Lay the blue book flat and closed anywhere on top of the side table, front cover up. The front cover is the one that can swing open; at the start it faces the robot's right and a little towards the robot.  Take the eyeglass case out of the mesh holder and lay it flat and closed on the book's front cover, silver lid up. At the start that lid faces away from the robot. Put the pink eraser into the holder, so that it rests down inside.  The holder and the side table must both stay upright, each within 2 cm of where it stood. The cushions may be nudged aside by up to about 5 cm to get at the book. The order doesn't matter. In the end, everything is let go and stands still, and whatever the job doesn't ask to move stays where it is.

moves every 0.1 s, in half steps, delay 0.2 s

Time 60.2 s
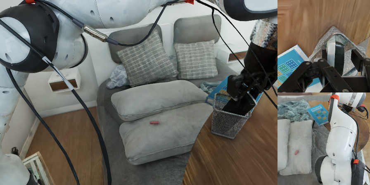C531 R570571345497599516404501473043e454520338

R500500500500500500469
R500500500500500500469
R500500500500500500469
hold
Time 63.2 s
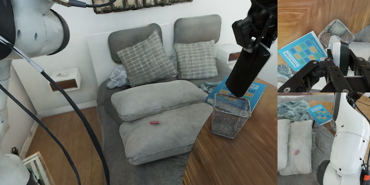C531 R567535341515597521406520474030e446510332

R504496500
hold
hold
hold
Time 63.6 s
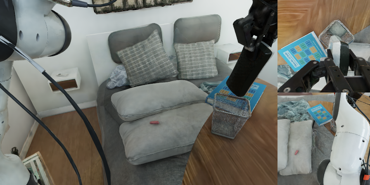C531 R568535341515597520406520473030e447511332

hold
hold
hold
R503502522497510488490
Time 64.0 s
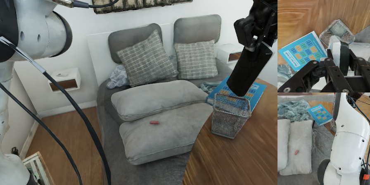C531 R568535341515597521406520473030e446511333

R509504547491520477490
R508508569488528467490
R494512586486532465490
R482516589488532463490
R477524583490532463490
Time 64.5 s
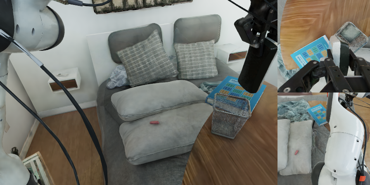C531 R574534346529595513407531480030e441507337

R475530579492532463490
R477536577492530461490
R481542581492528461490
R482544585491528459490
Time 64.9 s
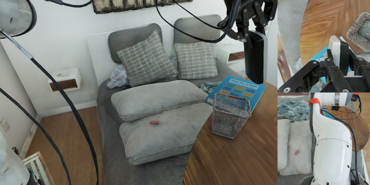C531 R576533358549587497413549493030e428500341

R486550589491526459490
R490552592491526459490
R492560592491524459490
R498564592489524457490
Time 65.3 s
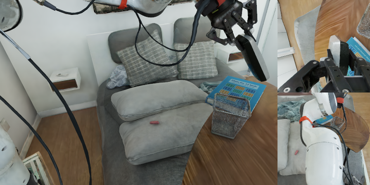C531 R577537368563575481424565504030e423499344

R504572592487524457490
R508578593487524459490
R507562575488516467490
R509560571486516467490e513546579
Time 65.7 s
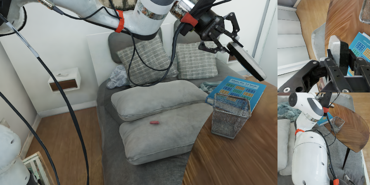C531 R577545379572560465440579511030e422501353

R514554567484518465490e515558585
R510544559488514471490
R510552569486516469490
R509556575484518467490
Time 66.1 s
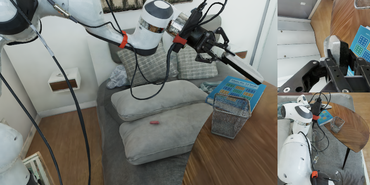C531 R579555387575547454454588512030e424508365

R508546567486516469490
R511552573484518467490
R513554575482520465490
R514546565484516469490
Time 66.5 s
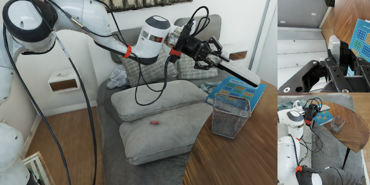C531 R580563394575534443466593512030e426519376

R515556571486516469490
R518566569486518469490
R518558559490516473490
R519570553491512477490
